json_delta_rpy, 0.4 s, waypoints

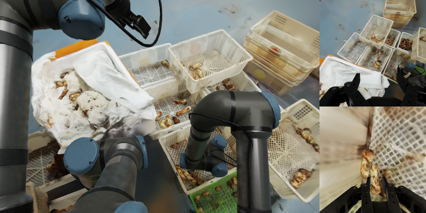R 332 -76 73, -38 15 -91, 86 -29 -41, 33. L 378 291 857, 48 0 -88, -2 -100 -1, 88. Camera 0 -84 1250, 42 31 -85, 59 -80 0

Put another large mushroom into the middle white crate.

{"right": {"position": {"x": -11.9, "y": -15.2, "z": -5.1}, "rotation": {"roll": 0.0, "pitch": -0.4, "yaw": 2.6}, "grip": 0.38}, "left": {"position": {"x": 0.0, "y": 0.0, "z": 0.1}}}
